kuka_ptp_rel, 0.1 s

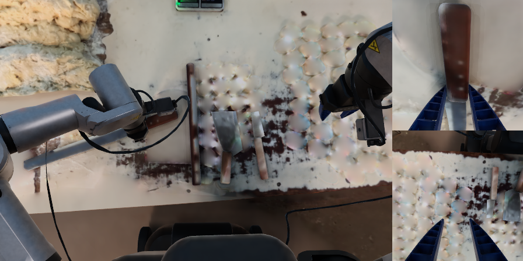R joints -124 -81 113 -89 57 -89 -71, 355 -325 202, -19 -2 -98, -9 100 -1, 43. L joints -96 58 -99 -98 -84 -65 -78, 385 165 17, -1 0 -100, -94 -33 1, 35. Camera 188 4 892, 20 -1 -98, -3 -100 0

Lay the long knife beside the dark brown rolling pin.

R: GRIP(43.3)
L: PTP_REL {A1 -1.54, A2 0.23, A3 0.64, A4 -0.52, A5 1.14, A6 -2.03, A7 1.28}
L: GRIP(0.0)
